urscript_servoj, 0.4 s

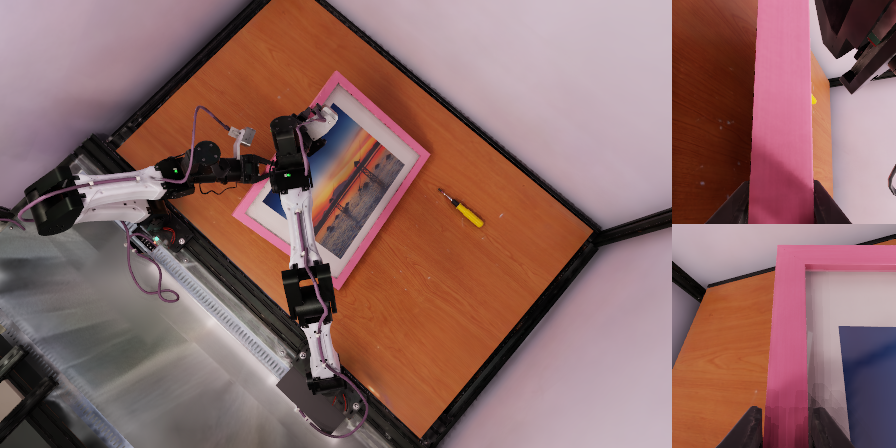R joints 52 128 109 -13 22 46, 438 151 178, 78 38 -50, 13 -87 -47, 20. L joints -23 59 18 22 15 -67, 287 130 153, 73 -60 -32, 4 -43 90, 20. Camera 110 -227 1357, 14 13 -98, 67 -74 0
servoj([0.9153, 2.2376, 1.8943, -0.2188, 0.3879, 0.8004]) # right
rq_move(197) # right
servoj([-0.4075, 1.0384, 0.3195, 0.3822, 0.2626, -1.1703]) # left
rq_move(197) # left

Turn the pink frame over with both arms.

servoj([0.8763, 2.1362, 1.9828, -0.3097, 0.3108, 1.0309]) # right
rq_move(255) # right
servoj([-0.3675, 1.0210, 0.8628, -0.4148, 0.3031, -0.8553]) # left
rq_move(255) # left
